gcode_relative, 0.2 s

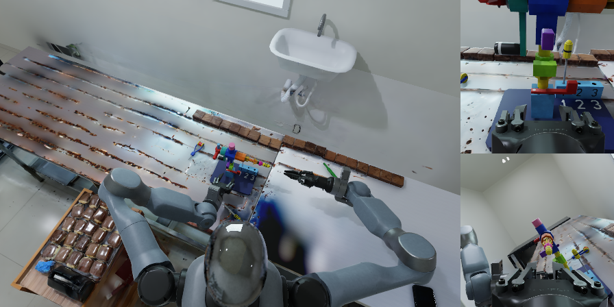R 496 -205 198, 24 97 -1, 81 -21 -55, 24. L 551 47 42, 87 -26 -43, -28 -96 0, 53. Camera -125 12 1229, 56 2 -83, 7 -100 2

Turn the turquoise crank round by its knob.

T1 G91 G1 X0.0 Y0.0 Z0.0 A0.0 B0.0 C0.0 S25.2
T2 G91 G1 X14.9 Y-3.5 Z-6.7 A0.0 B0.0 C0.0 S53.6
